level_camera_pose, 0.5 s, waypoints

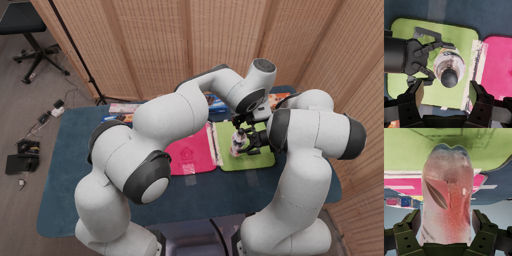R 205 1007 521, -91 41 -5, 5 0 -100, 62. L 205 829 520, 0 100 -1, -97 0 -25, 56. Camera 1101, -2 85 52, 100 2 0
R551752380409541495505500400062 L551707380500600499403500475056

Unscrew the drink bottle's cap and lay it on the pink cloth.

R551752380409542495505500400022 L550720381500600499403500476056
